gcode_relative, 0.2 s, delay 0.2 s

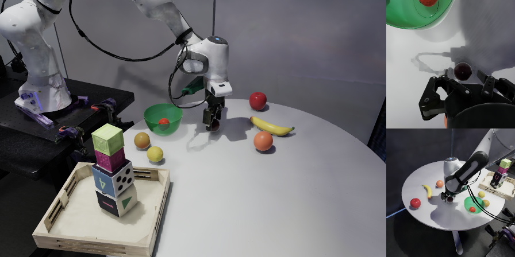R 623 184 27, -1 0 -100, 7 100 0, 88. Camera 954 -795 721, -32 76 -57, 92 39 0

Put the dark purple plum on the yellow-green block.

G91 G1 X-0.8 Y-0.1 Z0.3 A-0.1 B0.0 C0.2 S84.2
